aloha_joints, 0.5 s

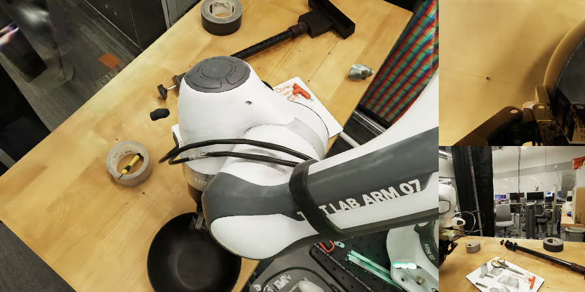R joints 36 1 5 -142 21 142 -8, 338 329 84, -12 15 -98, -51 84 19, 4. Camera 220 401 656, 35 -29 -89, -64 -77 0
[0.625, 0.024, 0.081, -2.483, 0.366, 2.481, -0.145, 0.05]

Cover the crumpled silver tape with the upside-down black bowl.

[0.563, -0.333, 0.108, -2.443, -0.067, 2.095, 0.168, 0.00]
